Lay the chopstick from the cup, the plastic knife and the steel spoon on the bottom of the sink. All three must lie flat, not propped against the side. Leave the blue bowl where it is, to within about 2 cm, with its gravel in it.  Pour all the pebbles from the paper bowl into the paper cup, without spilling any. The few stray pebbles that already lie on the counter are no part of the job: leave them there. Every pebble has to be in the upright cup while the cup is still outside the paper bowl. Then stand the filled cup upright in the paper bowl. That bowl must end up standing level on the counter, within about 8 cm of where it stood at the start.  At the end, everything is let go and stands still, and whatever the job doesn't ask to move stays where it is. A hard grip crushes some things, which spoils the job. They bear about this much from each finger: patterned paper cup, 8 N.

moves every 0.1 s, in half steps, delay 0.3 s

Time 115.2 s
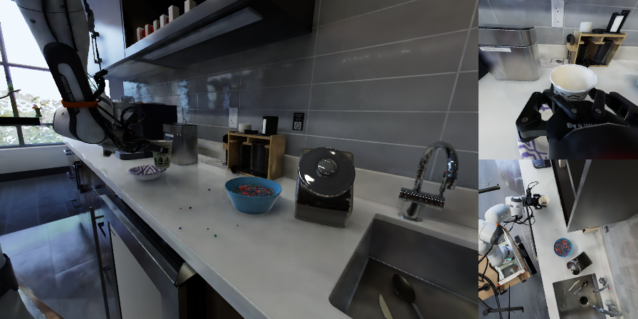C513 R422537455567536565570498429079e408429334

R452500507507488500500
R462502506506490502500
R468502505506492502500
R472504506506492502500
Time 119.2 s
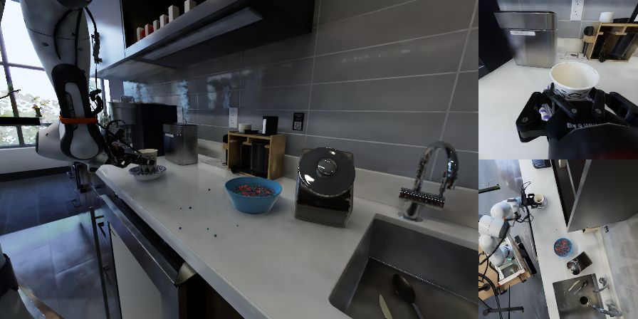C513 R407550456558533574579499438079e409435345

R495514511498500503509
R495508511499500502507
R495506511
R498506511
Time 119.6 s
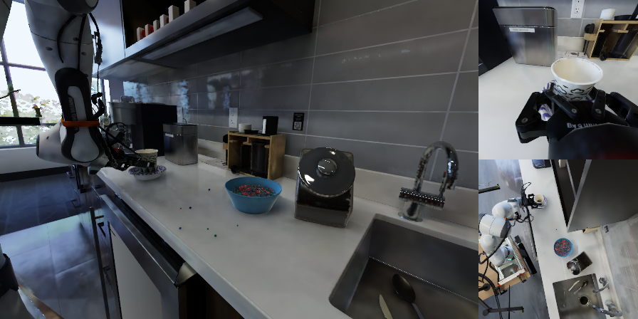C513 R407552456558534574579499439088e410436347

R499506509
R498506506
R499504504
hold
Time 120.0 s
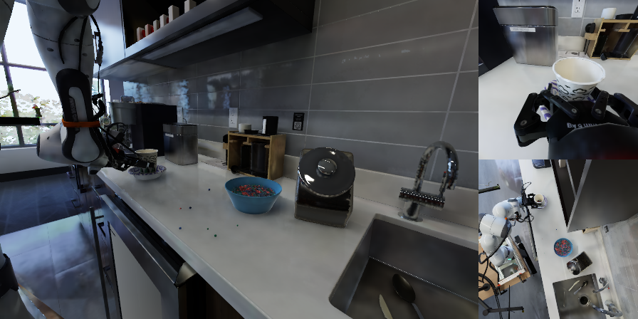C513 R407553457558534574579500439088e410437348

hold
hold
hold
hold
